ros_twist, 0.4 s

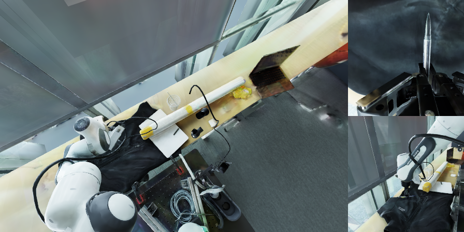R 676 146 53, 0 0 -100, -56 83 0, 8. Camera 336 -93 986, 27 -18 -94, -51 -86 2

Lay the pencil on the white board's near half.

twist: {linear: {x: -0.027, y: -0.039, z: 0.065}, angular: {x: 0.00, y: 0.00, z: 0.00}}
gripper: {position: 0.000}
